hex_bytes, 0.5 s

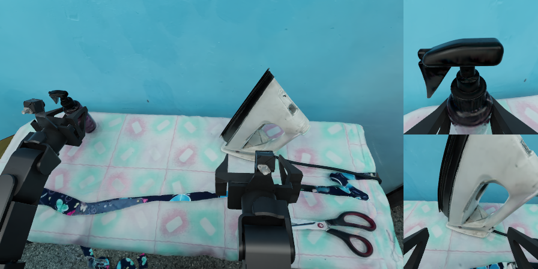R 71 432 204, 5 32 95, 100 0 -6, 99. L -361 472 383, 20 18 96, 98 -1 -20, 43. Camera 560, -6 85 53, 100 7 0

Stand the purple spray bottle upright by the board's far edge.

80080080080080080002980B7FC8018067FF7FCA45
